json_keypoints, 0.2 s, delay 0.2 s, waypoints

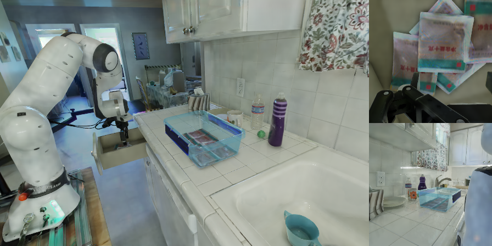R 364 441 -114, 0 0 -100, 39 92 0, 88. Camera 156 -695 438, 47 79 -38, 84 -53 -7
{"arm": {"points": [364.5, 440.5, 5.9, 343.4, 391.1, -114.2, 385.4, 490.4, -114.0]}}

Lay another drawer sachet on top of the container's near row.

{"arm": {"points": [363.9, 436.3, 2.4, 341.0, 387.4, -117.7, 383.1, 487.1, -117.5]}}
